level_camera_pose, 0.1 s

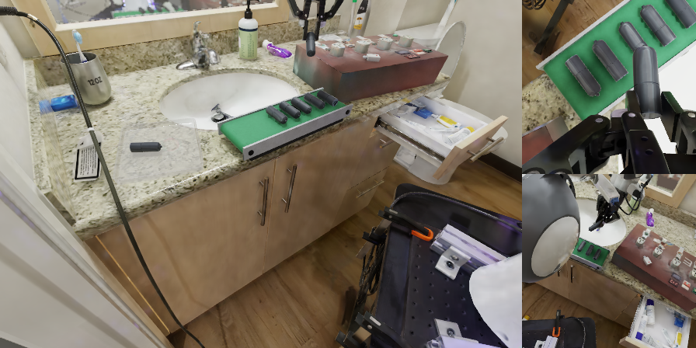R 118 169 619, -1 93 -36, -100 0 3, 21. Camera 354, 3 70 71, 100 -4 0
R530542405499593464400500503021

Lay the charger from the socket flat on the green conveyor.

R523546400504588453400501492000
